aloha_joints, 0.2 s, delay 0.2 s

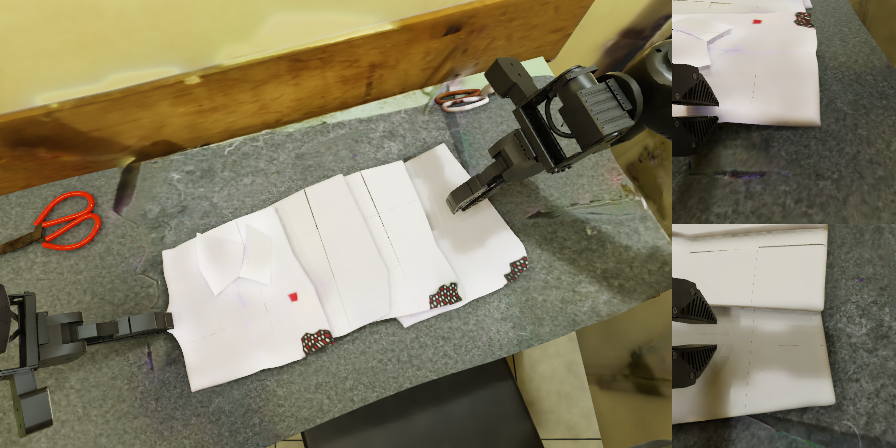R joints -42 -50 48 -98 -151 58 -65, 380 -128 61, -4 42 -91, 10 -90 -42, 20. L joints -77 75 -92 -72 -98 -72 51, 335 402 36, 0 -71 -71, 0 71 -71, 9. Camera 204 146 718, 29 -9 -95, -29 -96 0
[-1.352, 1.307, -1.612, -1.251, -1.704, -1.250, 0.894, 0.09, -0.741, -0.878, 0.830, -1.713, -2.627, 1.004, -1.134, 0.19]

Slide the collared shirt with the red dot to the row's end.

[-1.352, 1.307, -1.612, -1.251, -1.704, -1.250, 0.894, 0.00, -0.786, -0.909, 0.824, -1.594, -2.619, 1.204, -1.070, 0.20]
